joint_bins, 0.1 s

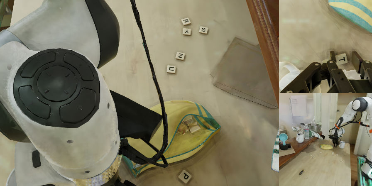R joints -16 22 -18 -132 10 153 77, 426 -310 14, -2 -4 -100, 87 -49 0, 35. Camera 503 -414 564, -2 47 -88, 100 1 -2

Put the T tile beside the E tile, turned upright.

128 128 128 128 128 128 128 92
